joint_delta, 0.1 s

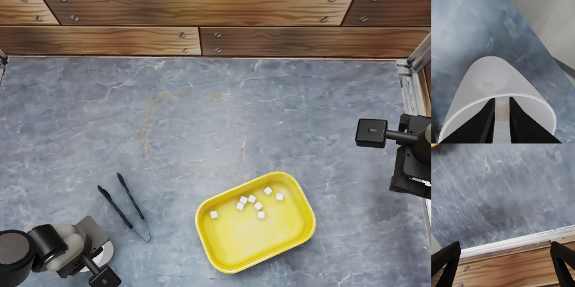R joints -74 66 -78 -97 11 35 -63, 423 -333 207, -1 0 -100, 96 -27 -1, 89. L joints -62 73 -96 -115 -31 2 -58, 252 268 68, -14 13 -98, -72 67 19, 14. Camera 254 -24 777, 33 4 -94, 4 -100 -3

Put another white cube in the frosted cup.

R500500500500500500500499 L503493498503499505495515
